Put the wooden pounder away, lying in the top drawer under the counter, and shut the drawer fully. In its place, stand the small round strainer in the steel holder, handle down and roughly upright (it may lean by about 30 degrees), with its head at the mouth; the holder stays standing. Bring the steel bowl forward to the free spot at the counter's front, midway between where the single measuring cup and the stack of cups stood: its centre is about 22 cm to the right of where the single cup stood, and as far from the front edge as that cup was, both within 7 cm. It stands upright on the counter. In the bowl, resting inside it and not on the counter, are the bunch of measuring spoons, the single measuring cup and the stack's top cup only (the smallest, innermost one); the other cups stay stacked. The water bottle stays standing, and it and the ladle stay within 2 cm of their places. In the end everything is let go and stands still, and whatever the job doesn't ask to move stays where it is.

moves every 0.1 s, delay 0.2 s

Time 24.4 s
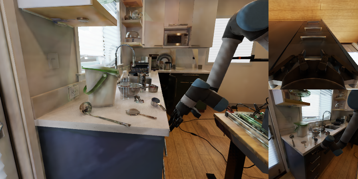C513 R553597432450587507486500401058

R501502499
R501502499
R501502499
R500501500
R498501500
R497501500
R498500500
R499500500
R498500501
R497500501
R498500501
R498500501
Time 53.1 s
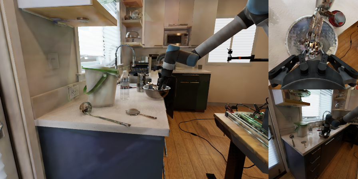C513 R552557493484596523569495573054

hold
hold
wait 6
R500500500500500500514
R500500500500500500512
R500500500500500500512
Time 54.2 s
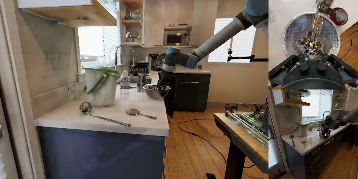C513 R552560493484596523569494572054

R500500500500500500507
hold
hold
hold
R502486497500500500519
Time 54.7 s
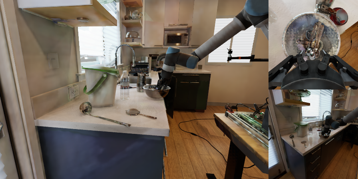C513 R552560493484596523569494572066

R504472494500500500519
R495456478499498499518
R483450465498495498506
R465461450496491496500
R456477445496489495500
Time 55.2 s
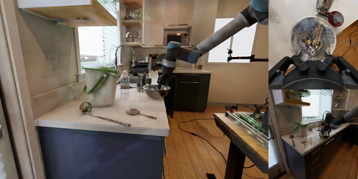C513 R551548487485597521567494574085

R450494440495488495500
R450500439495488495500
R450505439494488495500
R449505438495488495500
R450506439495488495500
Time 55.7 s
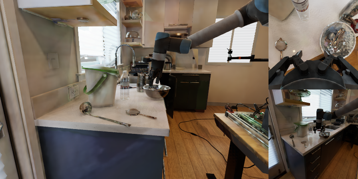C513 R529544461491599511552495585085

R450505438495488495500
R452514440495488494500
R453521441495488495500
R463535454496491496500
R473541466497493497500
